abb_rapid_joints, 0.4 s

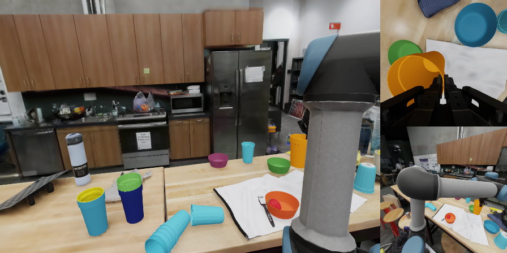R joints -225 -78 89 -103 -86 25, 520 -301 215, 8 3 -100, -94 -34 -8, 3. Camera -152 428 540, 93 -24 -27, -26 -96 -6
MoveAbsJ [-224.8,-77.9,89.4,-103.2,-85.6,25.3], vmax, fine, tool0;
g_MoveTo 3.3;

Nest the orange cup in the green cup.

MoveAbsJ [-224.6,-78.4,89.3,-103.1,-85.6,25.5], vmax, fine, tool0;
g_MoveTo 0.5;
